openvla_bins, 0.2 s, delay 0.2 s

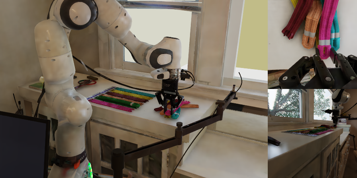R 164 106 1206, 0 95 32, 86 16 -48, 30. Camera 513, 1 -95 -32

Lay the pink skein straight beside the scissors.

131 88 128 129 104 119 0
